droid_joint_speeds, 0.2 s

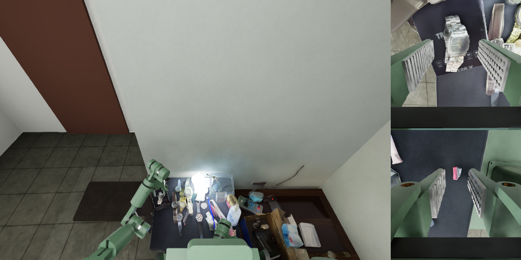R joints 110 -118 33 92 4 -127 -29, 224 -85 38, -2 0 -100, -100 -5 1, 28. L joints -131 -100 120 -86 -16 126 -44, 488 282 133, 0 0 -100, 10 -100 0, 54. Camera -54 68 1280, 71 -1 -71, 0 -100 2

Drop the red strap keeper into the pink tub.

[0.11, 0.14, -0.10, 0.03, 0.27, 0.05, 0.19, 0.69, 0.00, 0.00, 0.00, 0.00, 0.00, 0.00, 0.00, 0.35]
